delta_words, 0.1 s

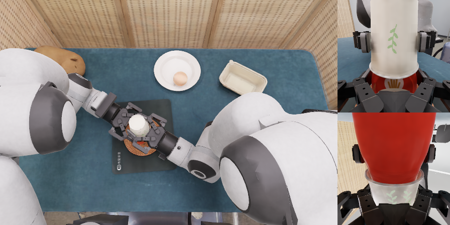R -115 735 235, -85 -16 49, -50 0 -87, 57. L -103 797 228, 84 20 -50, -51 0 -86, 73. Camera 876, 0 94 35, 100 0 0

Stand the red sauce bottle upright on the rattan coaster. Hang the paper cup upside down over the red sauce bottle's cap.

R right 1 down 2 near 1 tipright 1 open 28 L tipaway 0 close 40
